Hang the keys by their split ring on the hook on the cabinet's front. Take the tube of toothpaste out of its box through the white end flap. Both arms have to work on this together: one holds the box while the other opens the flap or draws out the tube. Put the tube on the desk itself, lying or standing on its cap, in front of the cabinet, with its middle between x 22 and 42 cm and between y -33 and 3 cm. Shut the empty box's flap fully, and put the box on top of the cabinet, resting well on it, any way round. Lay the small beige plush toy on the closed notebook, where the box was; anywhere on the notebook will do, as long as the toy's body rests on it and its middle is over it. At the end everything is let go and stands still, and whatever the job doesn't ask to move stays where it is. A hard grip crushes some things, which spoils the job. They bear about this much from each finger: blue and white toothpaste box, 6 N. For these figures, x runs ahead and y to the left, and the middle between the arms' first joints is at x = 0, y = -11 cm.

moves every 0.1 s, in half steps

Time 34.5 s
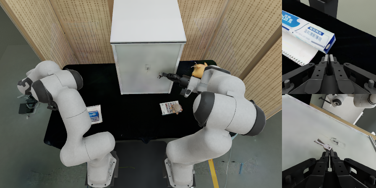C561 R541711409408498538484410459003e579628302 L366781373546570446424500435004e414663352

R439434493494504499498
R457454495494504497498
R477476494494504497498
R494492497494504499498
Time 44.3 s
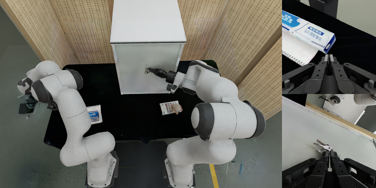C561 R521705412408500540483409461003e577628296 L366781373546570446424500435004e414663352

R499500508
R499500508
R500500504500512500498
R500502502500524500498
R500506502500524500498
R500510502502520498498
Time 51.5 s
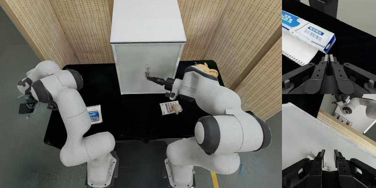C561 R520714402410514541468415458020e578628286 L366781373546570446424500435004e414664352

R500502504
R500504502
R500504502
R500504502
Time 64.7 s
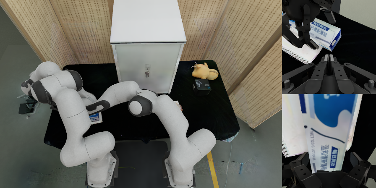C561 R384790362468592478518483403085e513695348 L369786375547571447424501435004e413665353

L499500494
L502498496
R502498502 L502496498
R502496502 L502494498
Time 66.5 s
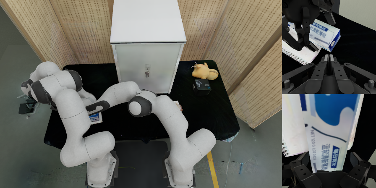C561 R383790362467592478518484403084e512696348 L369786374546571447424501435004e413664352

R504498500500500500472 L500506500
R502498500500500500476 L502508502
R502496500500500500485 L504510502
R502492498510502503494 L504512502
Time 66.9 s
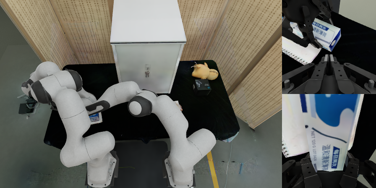C561 R383790362467592479518484403058e513695348 L369787375546571447424501435004e413664352

R502490496523504506500 L504514502
R502488496531506507500 L504514502
R505486493537506506500 L504516502
R507486493539506504500 L502516502
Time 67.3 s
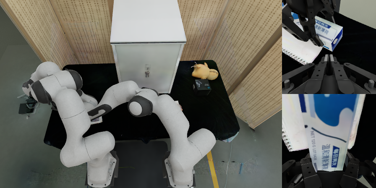C561 R383789362463592492516498401058e513689346 L370788375546571447424501435004e413665352

R507484493541506504500 L502518502e490508501
R507484493541506504500 L502518502e490508501
R507484493539506506500 L502518502
R508486495528506503500 L500514500
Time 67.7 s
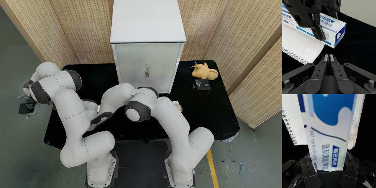C561 R383787361460591511514518403058e510682340 L371789375546571447424501435004e412665352

R506490499516504502500 L498512498
R504492504508502501500 L498510498
R501494506 L498510498
R499496508 L496510500
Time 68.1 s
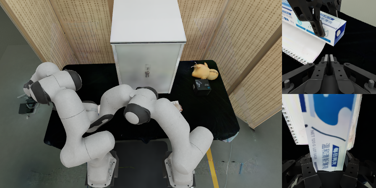C561 R384787361460590515513522403058e509679337 L371789375546571447424501435004e412665352

R497496506 L496508500
R496496504 L496508500
R496498500 L496506500
R496498500 L496504502
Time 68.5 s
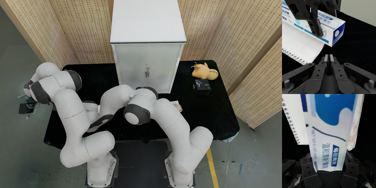C561 R384786361460590516513523404058e509678336 L371790374546571447424501435004e412665353

R496498498 L496502504
R496498498 L496500504
R496498498 L496498504
hold
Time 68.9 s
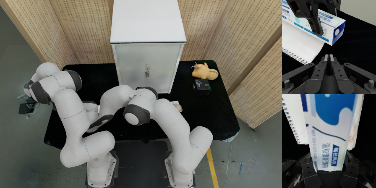C561 R384786361460590516513523404058e509678336 L371791375546571447424500435004e411666353

hold
hold
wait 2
L517502492498504500496
L529504487498506500514
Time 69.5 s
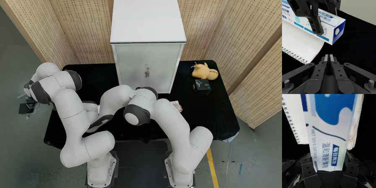C561 R384786361460590516513523404058e509678336 L371791375546571446424500436004e412666353

L536506482498508500500
L538504478498506500500
L536502476500504502491
L530500479502504504486
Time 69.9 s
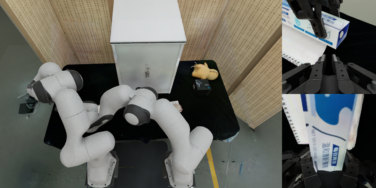C561 R384786361460590516513523404058e509678336 L375793373545569444422500437010e413666353

L526496479502502504489
L522492477
L517490476
L511490477
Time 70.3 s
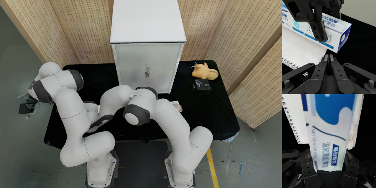C561 R384786361459590517513523404058e509678336 L377793371545569443422500438004e413665353

L508490479e504470477
L506490483e504472479
L509490487
L509492489
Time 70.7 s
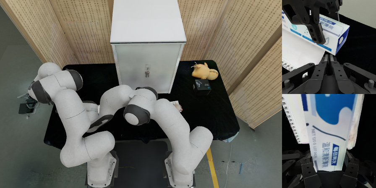C561 R384786361459590517513523404058e509678336 L376793370544569443421499438004e413664352

L509492491
L509492491
L509492491
L507494493
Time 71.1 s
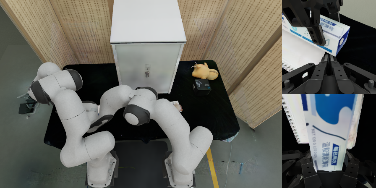C561 R384786361459590516513523404058e509678336 L377792370543571444421499438004e414662351

L507496493
R500504504 L505498493
R502504504 L504500496
R503504506
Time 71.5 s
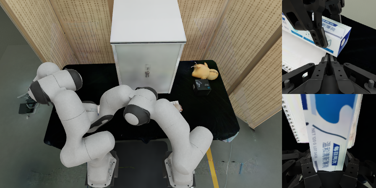C561 R384786360459590516513523404058e509678336 L378792369543571445422500438004e414661350

R503504506
R503504506
R503504506
R503502506 L494500497
R501502506 L489500495
R501502506 L483500492
R501502506 L479500490
R501502506 L475498489
R501500506 L473498489
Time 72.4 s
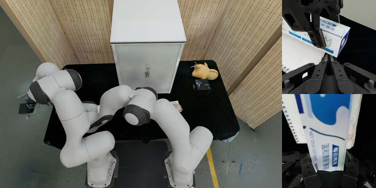C561 R384786360459590516513523404058e509678336 L377792368544571445422499437004e414661350

R501500506 L471496489
R501498506 L469494489
R500500504 L467492490
L465490490
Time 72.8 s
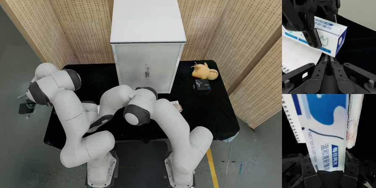C561 R383786361459590516513523404058e509678336 L375792367544571445423499437004e413661349

R502502502 L467492490e481506494
R504504502 L465486490e479506492
R504504500 L463482492
L469482495
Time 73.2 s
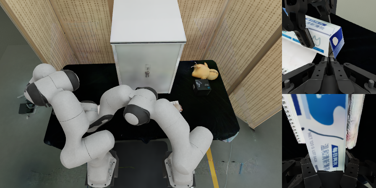C561 R384786361459590516512523404058e509678336 L372791366543571445422499437004e411661348

L475484497
L482486500
L486488502
L488488501
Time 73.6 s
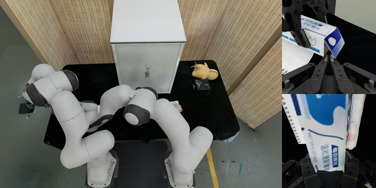C561 R384786362459590516512523403058e509679336 L371790366543571445422498437004e410660348

R502500496 L490490501
R502500496 L490492503
R502500496 L492496503
R501500494 L496498504
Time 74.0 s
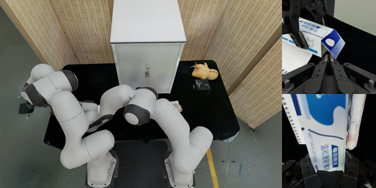C561 R384786362459590517512523403058e509679336 L370789365544571444422499438004e410661348

R499500494 L498502504
R499500494 L500504504
R499500494 L500506504
R499500494 L500506504
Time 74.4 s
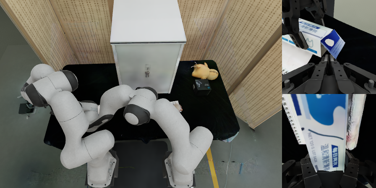C561 R384786362460590517512523404058e509679336 L370789365544570444422500438004e410661348

R499500494 L500506504
R499498494 L500504504
R497498494 L500504504
R497498494 L500502504
R497498494
R498496496
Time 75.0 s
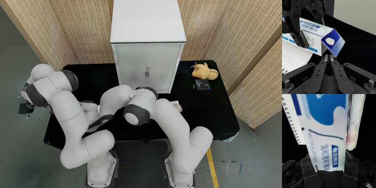C561 R384786362460590517513523404058e509679336 L369789366544570444421499438004e410661348

R498496496
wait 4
L490502485502488500496
L479500472502476500514
L472490469502476500500
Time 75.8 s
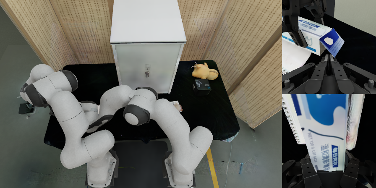C561 R384786361460590516513523404058e509679336 L368789364546570446424499435008e409661348

L470478469502482500500
L479464474500488500491
L490450483502494498486
R502498504 L503436488502496498490
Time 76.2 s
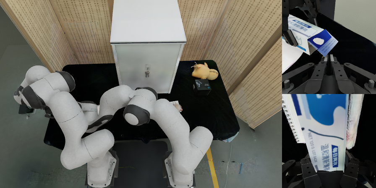C561 R383786361459590516513523404058e509678336 L363787361548571448428499431004e407660345

R502500504 L510428485
R504502504 L524424483
R504506502 L536424480
R506508499 L526442479491486491496e501472470
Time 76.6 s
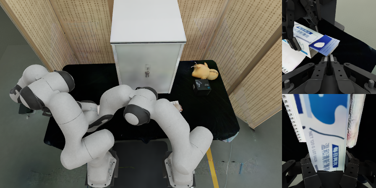C561 R383785361459590517513524404058e509678336 L363779361549571450429500430004e408657343

R504508498 L511462477483474488514e474506487
R504508498 L496482480476462485500
R502506500 L483500490474454483500
R502506500 L486516502474450483491
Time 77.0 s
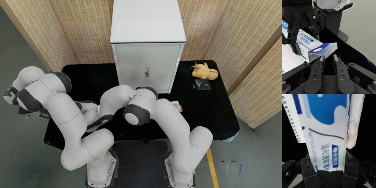C561 R384786361460590517513524404058e509678336 L363775357561563452441497420016e404660342

R500504500 L493530511474448483486
L504538518474448483489
R496496500 L510542521472450483500
R496496500 L508530519479464488500
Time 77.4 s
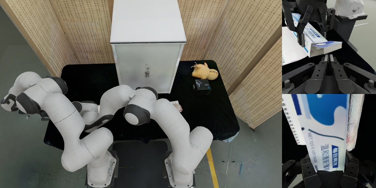C561 R384787361460590516513523404058e509678336 L364781358576552462461491408004e396670344

R496496500 L508526517481468488500
R496496500 L508520519483468488496
R496496500 L508516519483468490514
R496496500 L504510514487474491500
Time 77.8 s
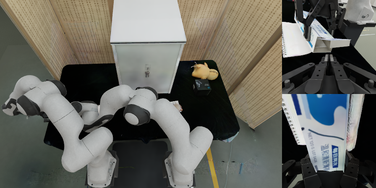C561 R384787361460590516513523404058e509678336 L365785359583546469473485405008e392677344

R496496500 L503508512489476493500
R496496500 L506508513489478493491
R496496500 L508508513487476491486
R496498500 L508508513487476491490
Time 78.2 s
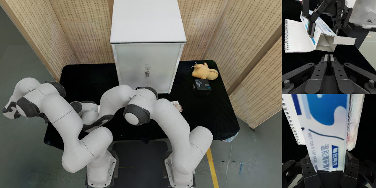C561 R384786361460590516513523404058e509678336 L366788360587543474481481404004e389680344

L506510513487476491500
L503506512491480493500
L501500510493486495500
L499494508496490496496
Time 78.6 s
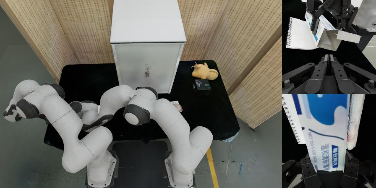C561 R384786361459590516512523404058e509678336 L367790360589540478486478403004e388683344

L499490510496492496514
L501490510498492496500
L501490510498494496500
L501494508498494498491
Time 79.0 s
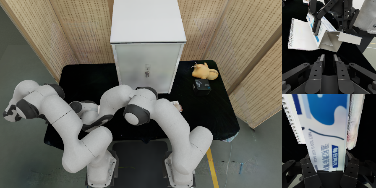C561 R384786361459590516512523404058e509678336 L367789361590539480488477403016e387683343

L500496504498496498486
L500498502500498498489
hold
hold
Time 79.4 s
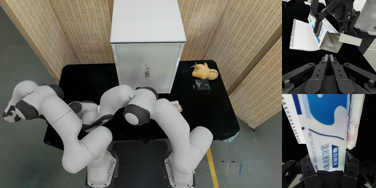C561 R384786361459590516512523404058e509678336 L367788361590538481489477403004e387683342

hold
hold
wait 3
R500500500500500500527
R500500498500500500527
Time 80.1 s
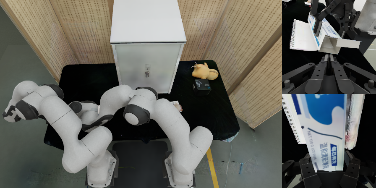C561 R384786361459590516512523404065e509678336 L367789361590538481489477403004e387683342

R500500500500500498524
R502500500500500498516
R502502502500500498507
R502502502
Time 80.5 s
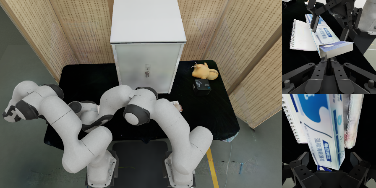C561 R384786361459590516512523403085e509678336 L367789361590538481489477403004e387683342

R502502502
hold
hold
hold
hold
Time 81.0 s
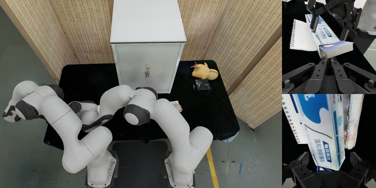C561 R384786361460590516512523403085e509678336 L367789361591538481489477403004e387683342

hold
R511502507498496500500 L514502498
R519506512496492498500 L528502499
R528508519494488497500 L542502497
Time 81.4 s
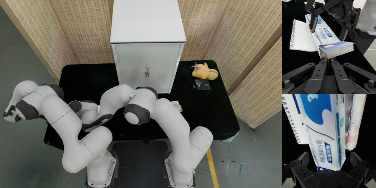C561 R384786362460590515515522404085e510679337 L368789361591537480489477403004e387683343

R534510520492486497500 L552502496
R538510520490486497500 L556500498500502504496
R540510514490486497500 L556500498503500506514
R539510506495490492500 L536490500505500506500
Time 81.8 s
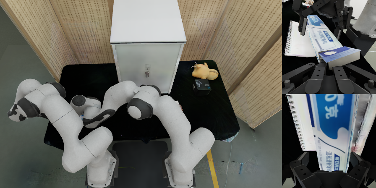C561 R388788367461592509521519404085e513680343 L374789361591535478486475404008e389682345

R538512500501496488500 L518480502505498506500
R538504494505500491500 L510470501504496504491
R537494492506502495500 L510462499504496502486
R542486495508504499500 L518454498504494498490
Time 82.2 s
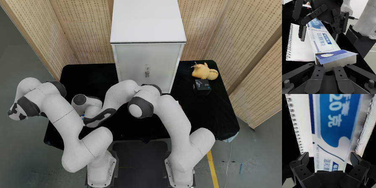C561 R391790368464593509523518404085e514680344 L375787362591536478486476404004e391679345

R549478503510506503500 L522446498501494494500
R551474506513508505500 L526444497501494492500
R555474506513508505500 L528444497499494492500
R557476502511508505500 L530444499499494492496
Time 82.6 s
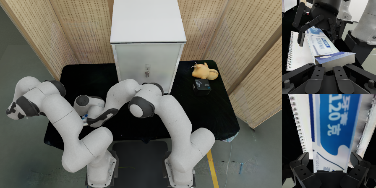C561 R395789369462592512521521404085e516676343 L377780362592532478486477404004e391676344

R557476502511510505500 L532444498499492492514
R554478500509510505500 L532448500499492492500
R550480500508510503500 L532452500499492494500
R546482497508508503500 L532458500499494494491
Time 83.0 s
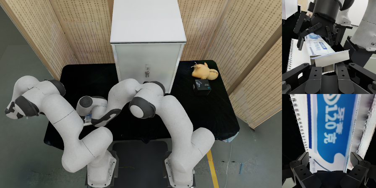C561 R399788370461591516517524405085e517672341 L379774362594528479486477404016e392673343

R540482496506506503500 L528468501500494496486
R536484494504506504500 L526472501500494498489
R536484496504506504500 L527472503500494498500
R536484498504506504500 L528470503
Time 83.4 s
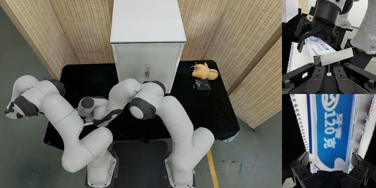C561 R401788371461590518516526405085e517671340 L380772362594527480486477404004e393672342

R536486498504506504500 L528470503500496496500
R536486496504506504500 L528470503
R532486494504506504500 L527476503
R529484493502504502500 L522482502
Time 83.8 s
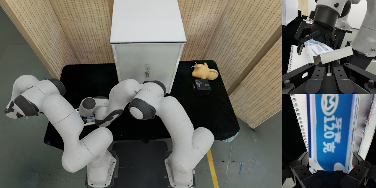C561 R402788371460590520514527405085e517670339 L382770363595525480486477404004e394670342

R527484493 L520486502
R525484493 L520486502
R525486493 L518488502
R525486493 L518488502
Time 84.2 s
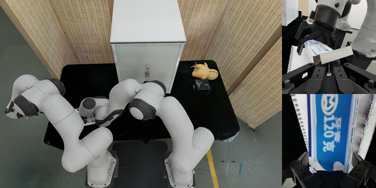C561 R403787371460590520514528405085e517669339 L382769363595525481486477404004e394670342

R525488493 L516488502
R521494494 L512492501
R513498494 L506498501
R506502497
